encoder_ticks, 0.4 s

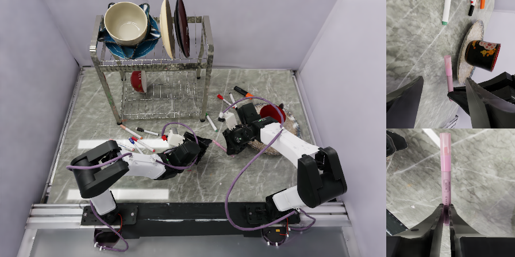R joints 20 84 50 -37 -23 -15, 238 -152 71, 16 48 -86, 68 -69 -26, 10. L joints -61 98 40 23 -28 -98, 254 -54 81, 77 -42 -49, 35 -37 86, 61. Camera -172 20 956, 50 -3 -87, -1 -100 2
2276,2999,2621,1625,1782,1877,10,1349,3158,2508,2312,1731,936,61

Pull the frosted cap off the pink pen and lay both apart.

2275,2991,2639,1619,1771,1873,0,1355,3204,2549,2357,1721,941,60
